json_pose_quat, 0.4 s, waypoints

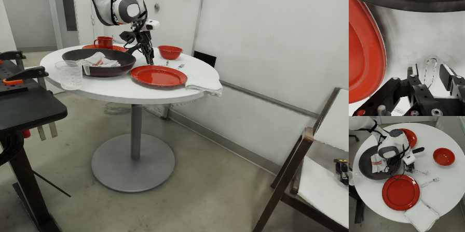R 735 -24 22, 29 -13 -95, 35 93 -2, 36. Camera 26 -760 307, 69 51 -51, 65 -75 13
{"arm": {"position": [0.735, -0.024, 0.022], "rotation": [0.158, 0.177, 0.971, -0.038], "gripper": 0.036}}

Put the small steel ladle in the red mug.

{"arm": {"position": [0.746, -0.024, 0.013], "rotation": [0.171, 0.178, 0.969, -0.033]}}
